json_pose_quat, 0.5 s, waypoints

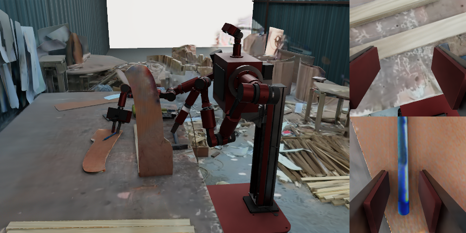R 703 -240 31, 25 39 -89, 85 -53 0, 29. L 353 110 177, 45 -11 -89, -25 -97 -1, 51. Camera 510 1716 836, -9 -93 -34, -100 10 0
{"right": {"position": [0.703, -0.240, 0.031], "rotation": [0.114, -0.849, -0.472, -0.208], "gripper": 0.029}, "left": {"position": [0.353, 0.110, 0.177], "rotation": [0.027, 0.963, -0.126, 0.236], "gripper": 0.051}}

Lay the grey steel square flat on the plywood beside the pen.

{"right": {"position": [0.691, -0.259, 0.081], "rotation": [0.105, -0.866, -0.436, -0.222], "gripper": 0.027}, "left": {"position": [0.354, 0.111, 0.179], "rotation": [0.028, 0.962, -0.125, 0.241], "gripper": 0.050}}
